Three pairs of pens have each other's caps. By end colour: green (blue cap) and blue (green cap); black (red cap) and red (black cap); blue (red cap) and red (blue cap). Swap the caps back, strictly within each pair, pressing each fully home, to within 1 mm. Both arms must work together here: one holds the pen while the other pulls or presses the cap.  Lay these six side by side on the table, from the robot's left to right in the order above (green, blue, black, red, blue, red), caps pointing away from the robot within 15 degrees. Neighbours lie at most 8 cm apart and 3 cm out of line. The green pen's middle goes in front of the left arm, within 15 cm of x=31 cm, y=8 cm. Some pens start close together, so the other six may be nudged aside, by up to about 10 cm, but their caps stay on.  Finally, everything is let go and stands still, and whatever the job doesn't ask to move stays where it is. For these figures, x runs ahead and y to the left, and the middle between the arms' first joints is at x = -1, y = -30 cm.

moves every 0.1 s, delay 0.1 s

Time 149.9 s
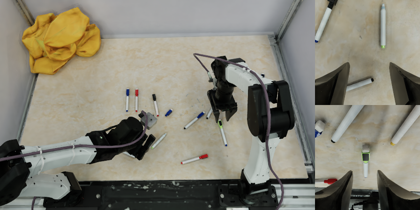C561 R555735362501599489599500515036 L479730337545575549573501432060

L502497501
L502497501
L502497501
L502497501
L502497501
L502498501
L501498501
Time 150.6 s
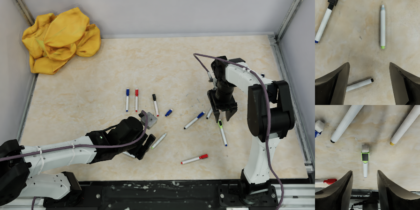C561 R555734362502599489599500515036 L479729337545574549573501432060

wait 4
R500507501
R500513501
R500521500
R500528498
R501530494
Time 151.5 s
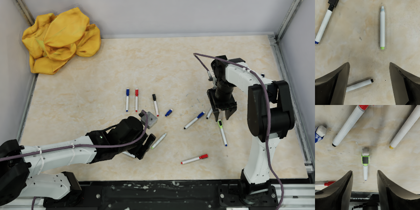C561 R555735364501600492599500515036 L479729337545574549573501432060

R502530492496500499500
R501523492496500500500
R501517493497500500500
R502514492497500500500
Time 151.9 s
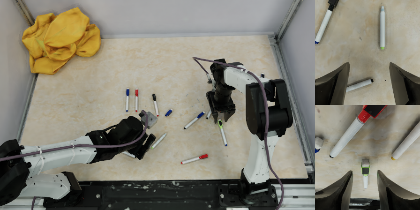C561 R555740365501600492599500515036 L479729337545574549573501432060

R502513491496500499500
R502512490495500499500
R502512490495500499500
R502511490496500499500
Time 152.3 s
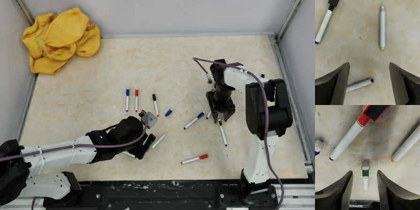C561 R555741365501600492599500515036 L479729337545574550573501432060

R502508492497500500500
R501503497
hold
R500499502
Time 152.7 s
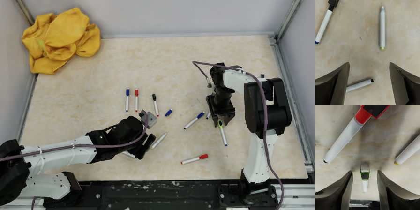C561 R555743362502599489599500515036 L479729337545574549573501432060

hold
hold
R500499501500500500464
R500499501500500500464
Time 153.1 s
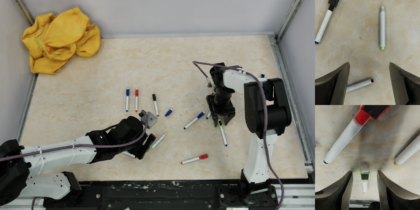C561 R555744362502599489599500515030 L479729337545574549573501432060

R500499501500500500476
R500499501500500500489
R500499501500500500489
R500499501500500500489
R500490501
R499481502
R499472502
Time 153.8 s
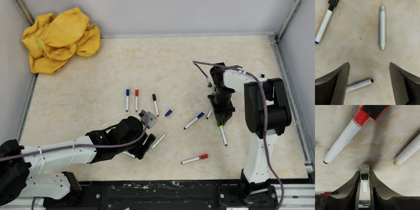C561 R555743362502599489599500515012 L479729337545574549573501432060

R500465500
R484464497500507500490
R469464495501515500490
R445466495501526500490
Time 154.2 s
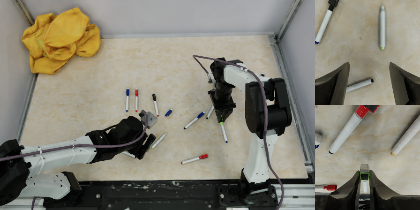C561 R554738364502599488599500512012 L479729337545574549573501432060

R427468493501534500490
R416475493501541501490
R414483492500546501490
R416497491498549501490
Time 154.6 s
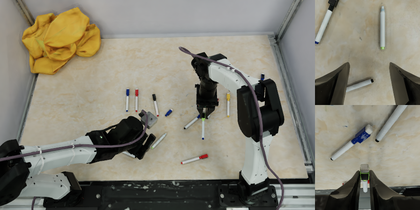C561 R534730364499600492599500486012 L479729337545574549573501432060

R417508492496550500490
R426516493496545500490
R434518497498540500490
R457511500500529501490 L505502504
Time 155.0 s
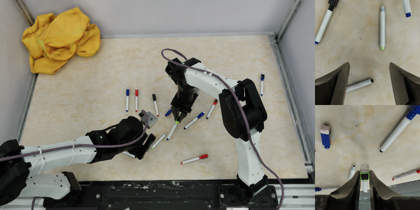C561 R511733361498599490586497449012 L479729337545574549573501432060

R474503504502520502490 L509504508
R487497505502512502490 L516507515
R491495503502507502490 L521510520
R494495502501504502490 L525510524
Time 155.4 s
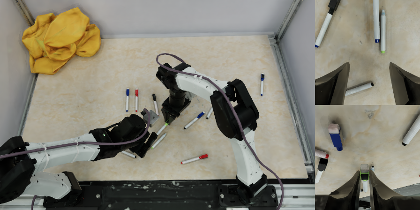C561 R504736361496599490575496434012 L481730339544575549574501432060

R494495501501502502490 L528508526502501498500
R496495501 L526505523502501497500
R497495501 L524504520502501497500
R497495501 L516503513502501497478
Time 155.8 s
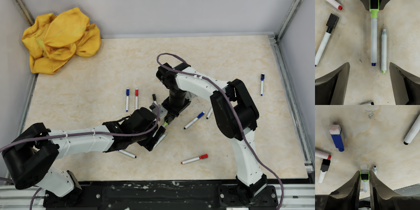C561 R504736361496599491573497432012 L488733346543576549574501432060

R497496501 L511502507502501498478
R498496500 L506502503501501498484
R499497499 L504502502
R499498499 L504502502
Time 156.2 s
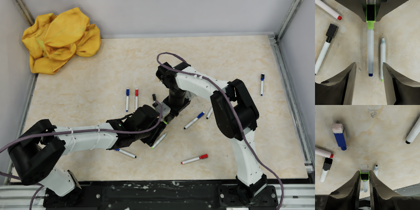C561 R503736362495599491573498432012 L490733348545575549573501432039

R499498499 L504502502
R499498499 L503503502
R500498499 L502503501
R500498500
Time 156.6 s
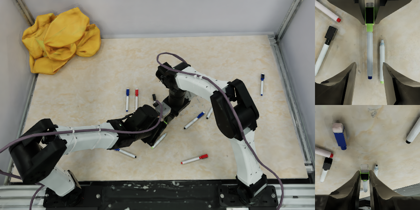C561 R503736362495599491573498432012 L491734349546574549573500432039

hold
hold
hold
L498501499
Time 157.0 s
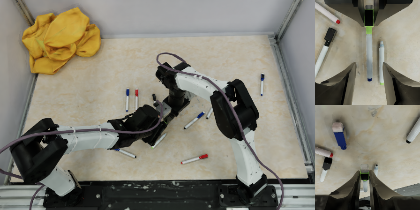C561 R503735362495599491573498432012 L491734349546574549573500432039

hold
hold
hold
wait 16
L499501499500500501462
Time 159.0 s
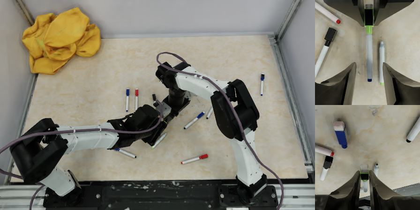C561 R503735362495600492574498432012 L491734349546574549573500432039

L499500499500500501462
L500500499500500500476
L500500500500500500493
L500500500500500500493
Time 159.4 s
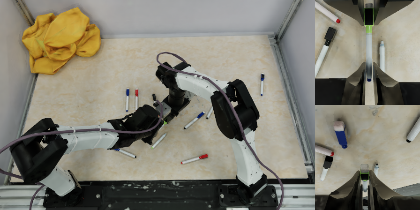C561 R503735362495600492574498432012 L491734349546574549573500432008

L500500499500500500493
R504500505502501498490 L497502497499500502493
R509499511503502497490 L494503495497500505493
R512498516505503497490 L491504492495500507493
R515498520506505496490 L488506490493499509493
R519498523507506495490 L487508489492498510493
R522498527507508494490 L486509488492497510493
R524498528508507493490 L485510487491498510493
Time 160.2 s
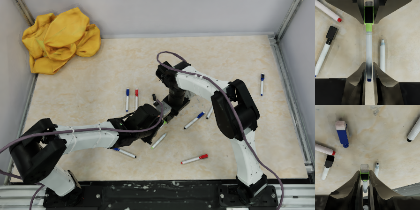C561 R503735362494600492573499432012 L491733349545575549573501432008

R520497524507505494490 L488508490493499509493
R512500512504500495490 L497502497496501504493
R508501506503496496490 L503498501498504501493
R506501503502494497490 L507495503500505499493
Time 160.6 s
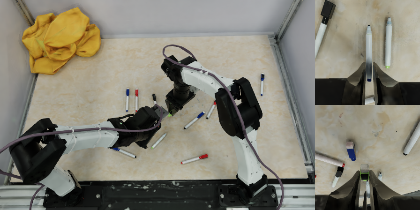C561 R508733370498600499570501428012 L484737344535584542573503432008

R506503501501494497490 L509494504500506498493
R506503501501497497490 L508494505501503498493
R505503501501499497490 L508494505
R504505497496500500490 L503491508503499495493
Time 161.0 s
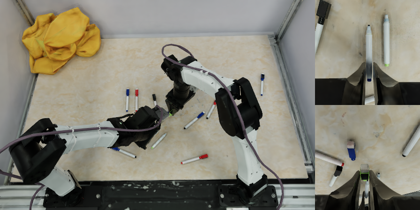C561 R508733370498600499573501432012 L484737343537584539570503429008

R504508494491499504490 L497488511505498492493
R503507494491499504490 L491489515509497488493
R502508495492500503490 L487492516511496486493
R502509494493500501490 L493501514510498487493
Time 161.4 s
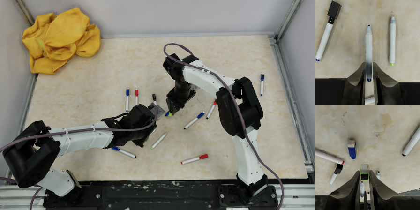C561 R508733370495600498574502432012 L482736345539582542572502430008

R501511493494499499490 L502506513509499489493
R502511493494500499490 L508508510507500492493
R502511494495500499490 L508511507504501495493
R502511494495500499490 L505511504502501497493
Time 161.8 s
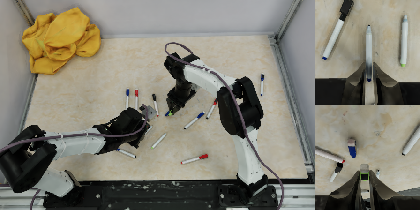C561 R508732370493600496574502433012 L479738347544575550574501433008

R502509496496500499490 L502511501500501499493
R502506497 L501507501
R502502499 L502505501
L502504501
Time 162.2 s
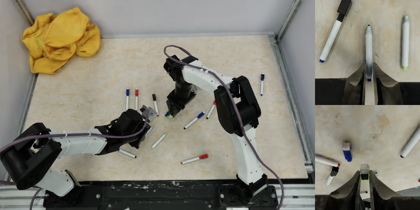C561 R509735369494600492574499433012 L479740348545574549573501432008

L502504501
L501504501
L501504501
L501504501
L500503501
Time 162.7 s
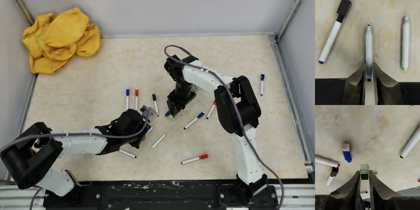C561 R509735369494600492574499433012 L479741348545574549573501432008

hold
hold
hold
hold
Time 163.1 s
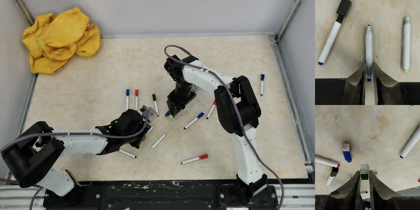C561 R509735369494600492574499433012 L479741348546574550573500432008

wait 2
L500500499500500500519
L500500499500500500519
L500500499500500500517
hold
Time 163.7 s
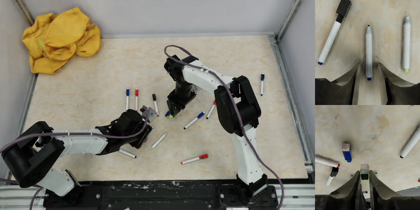C561 R509735369494600492574499433012 L479741348546574549573500432025

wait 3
L500491500
L500482500
L500472500
L502463501
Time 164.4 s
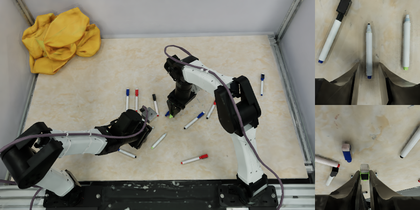C561 R509735369494600492574499433012 L478740347545574549573500432026

L516470497501500500513
L528481490500500500513
L538496482499499500521
L542504480499497500513
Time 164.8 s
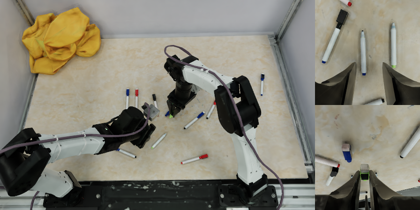C561 R509735369494600492574499433012 L482733347547573550572501430038

L533507491501495499511
L526505502503493496500
L516503510504493495500
L512504511504494495500
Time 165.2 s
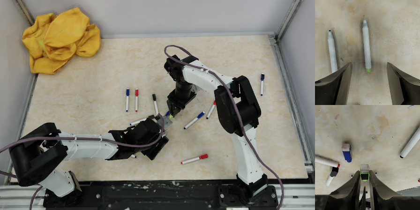C561 R509735369494600492574499433012 L491739338546576545569501428052

L506505509503495497500
L501507505501496499500
L499505503501496500500
L498503502500497501500
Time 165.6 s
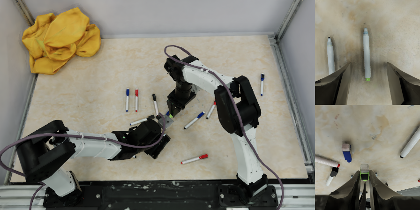C561 R509735369494600492574499433012 L493741340547574548571500430052

L499501503501497500500
L499501503501497500500
L499501502501497500500
L499501502500497501500
L498502502
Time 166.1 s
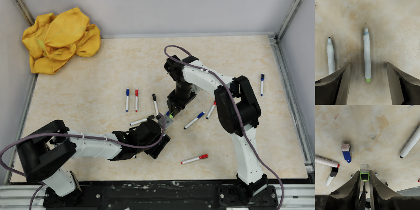C561 R509735369494600492574499433012 L493741341547574549572500430052

L499501501
hold
hold
hold
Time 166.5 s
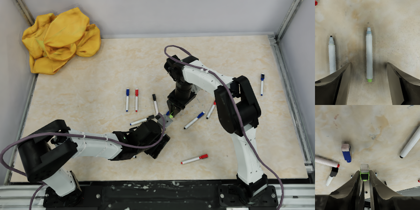C561 R509735369494600492574499433012 L492742341545574550573501432052

hold
L501499500500500500460
L502498500500500500460
L501498500500500500460
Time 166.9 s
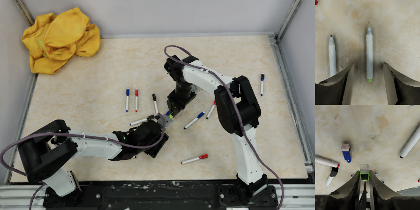C561 R509735369494600492574499433012 L492742341545574550574501432028

L501499500501501500486
L501499501501500500493
L501499501501500500493
L501499501500500500493
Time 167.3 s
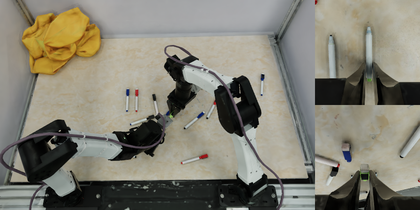C561 R509735369494600492574499433012 L492742341545574550574501432008

R497501498500503500490 L501490501
R494501495500506500490 L501481501
R492501494500506500490 L502471501
R490500495501506500490 L502463501
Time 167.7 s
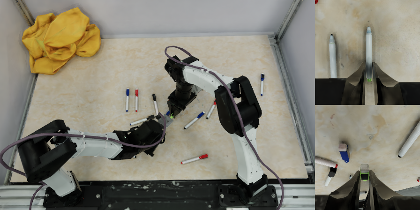C561 R510735368495599491573498431012 L492741341543576549574502432008

R487499495502504500490 L499471509502500497493
R487500494501503500490 L494484516502500498493
R489500497 L489497521501501499493
R492501500501503501490 L489501525501501499493
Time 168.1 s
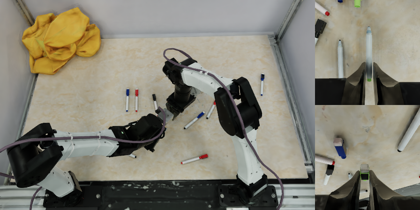C561 R508735365495599490571497430012 L492733343545573551574501433008

R494501501501503501490 L495501517501503498493
R494501502 L501500508501504497493
R494500502 L506499503501505497493
R494500502 L506498502501504497493
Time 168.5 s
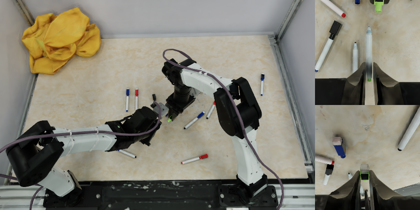C561 R508735365495599490571496429012 L489733348543574552575502434008

R494500502 L505499502501503497493
R495500501 L505499502500503497493
R497500501 L504499502500502497493
hold
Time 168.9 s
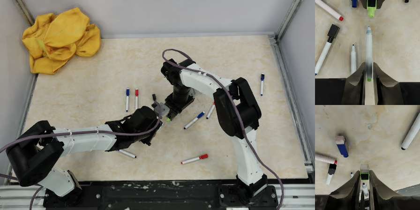C561 R506735365495599491570498428012 L490733348546573551574501432008

hold
L499502499
L498503499
L497503499
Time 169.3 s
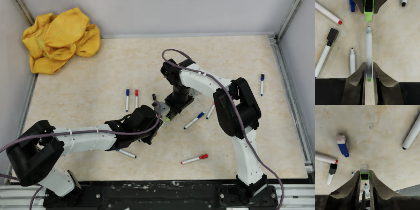C561 R506735365494600492569498428012 L491732349548572551573500432008

L497503498
L497503498
L497503498
L497503498
L498502499
L498501499
hold
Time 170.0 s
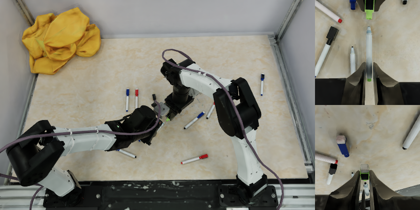C561 R506735365494600492569498428012 L490733349547572551573500432008

hold
R500499500
R499497500
R499497500
R499497501
R499497501
R498497501
R498497501
R498497501
R499498501
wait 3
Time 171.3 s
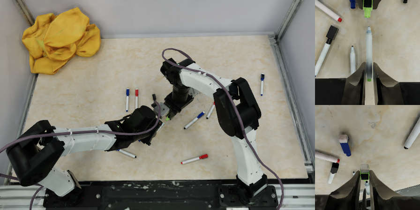C561 R506735366494600492569499428012 L490733348547573550573500432008

R499500498500499500490
R498500496
R499501497
R499500497
R500500498
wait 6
R500502498
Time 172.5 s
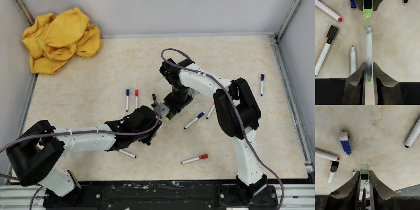C561 R505734365494600493570499428012 L490733348547573550573500432008

R501502498
R501503498
R501503499
R501502499
hold
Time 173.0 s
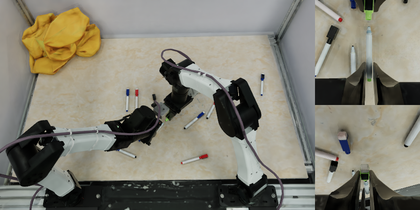C561 R505734365494600492570499429012 L490733348547572551573500432008

hold
R499501499500499500490
R497501498
R495500496500497500490
R493501494500497500490
R493500494500497500490
R494501495
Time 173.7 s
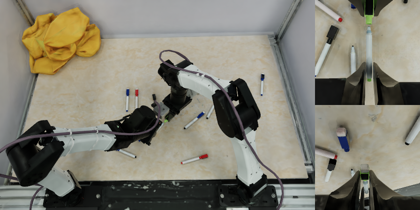C561 R504735364494600492571499430012 L490733348547572551573500432008

R497501497
hold
hold
hold
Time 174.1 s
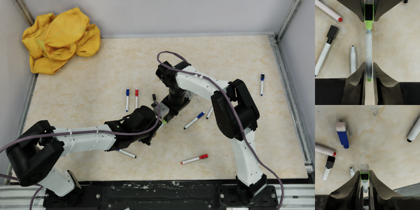C561 R503735362494600492572499431012 L490733348547573550573500432008

R498500497
R496500494
R492499491498499501490 L505495504502500498493
R490499488497498502490 L509489508504500496493
R488497485495498503490 L514484512506499493493
R485497481493497505490 L518479516508499491493
